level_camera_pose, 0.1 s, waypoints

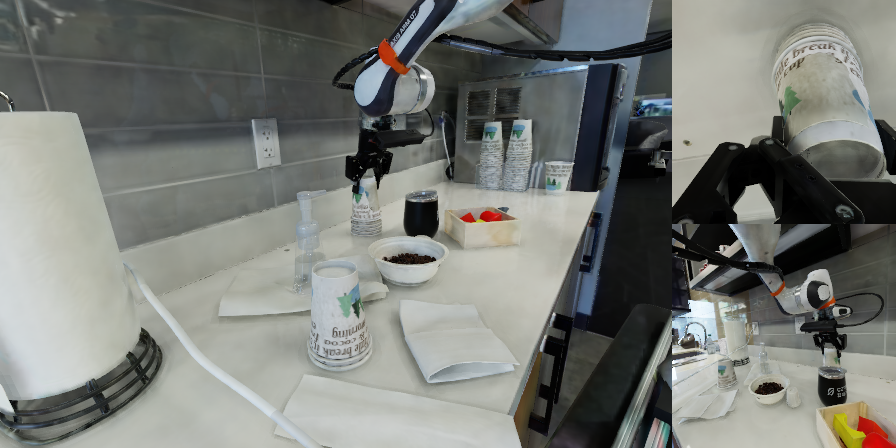R 71 176 881, -14 96 22, -82 1 -57, 66. Camera 302, -2 30 96, 100 6 0
R518544470486596522418501443066

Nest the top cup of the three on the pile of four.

R518545470485596522418500442088
